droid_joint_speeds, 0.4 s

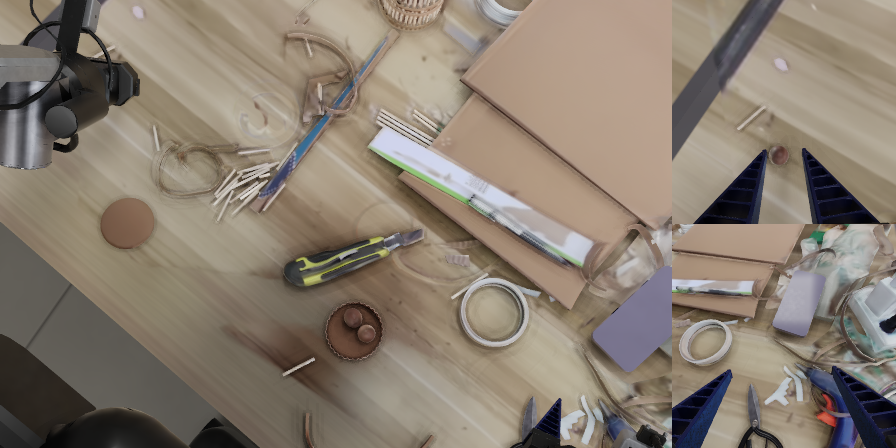R joints 18 -36 12 -135 -14 48 -73, 344 -228 115, 76 19 -62, 23 -97 0, 103. L joints -22 89 -63 -93 25 26 -7, 343 561 49, 49 29 -82, 50 -86 0, 38. Camera 171 32 1023, 19 14 -97, 61 -79 0

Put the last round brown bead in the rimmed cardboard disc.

[0.00, 0.00, 0.00, 0.00, 0.00, 0.00, 0.00, 0.00, 0.14, 0.04, 0.07, -0.11, -0.17, 0.02, -0.17, 0.63]
